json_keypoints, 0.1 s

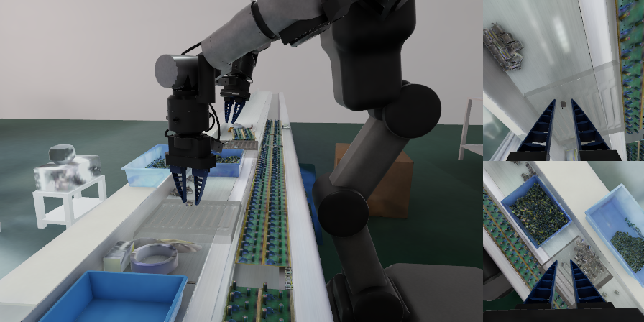R 367 -194 135, 19 26 -95, 82 -58 0, 24. L 391 336 29, 0 0 -100, -94 35 0, 29. Camera 203 1094 311, 9 -97 -24, -100 -10 0
{"right": {"points": [344.5, -225.8, 248.5, 348.8, -181.2, 135.0, 385.0, -206.8, 134.9]}, "left": {"points": [391.3, 336.5, 149.4, 368.2, 344.9, 29.3, 414.6, 327.7, 29.4]}}

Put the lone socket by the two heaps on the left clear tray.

{"right": {"points": [344.5, -225.7, 248.5, 348.4, -180.8, 135.0, 385.4, -207.1, 134.9]}, "left": {"points": [390.8, 336.3, 159.9, 367.3, 344.9, 39.9, 414.5, 327.3, 40.0]}}
